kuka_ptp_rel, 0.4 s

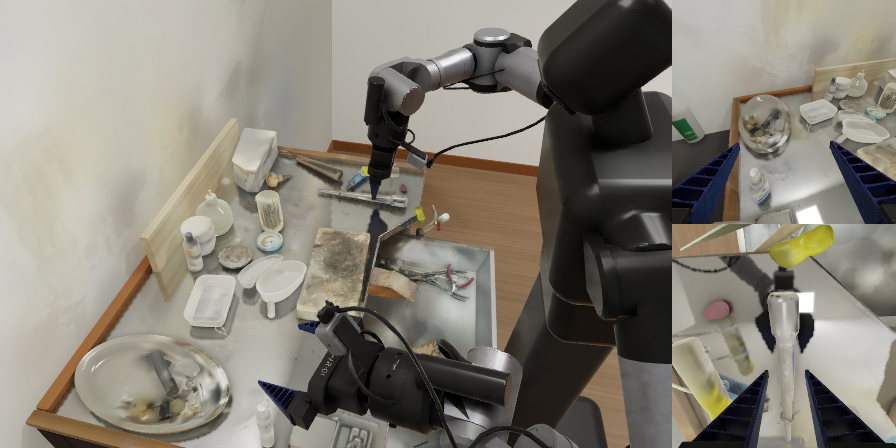R joints -65 -72 52 -104 -82 86 139, 390 -265 33, 0 0 -100, 2 100 0, 41. L joints 9 42 29 -135 59 48 93, 441 324 186, 93 -25 -26, -26 -96 0, 103. Camera 293 670 777, 15 -72 -68, -98 -22 1

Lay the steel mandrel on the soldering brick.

R: PTP_REL {A1 1.00, A2 0.59, A3 0.66, A4 0.43, A5 1.14, A6 -1.24, A7 -0.17}
R: GRIP(41.7)
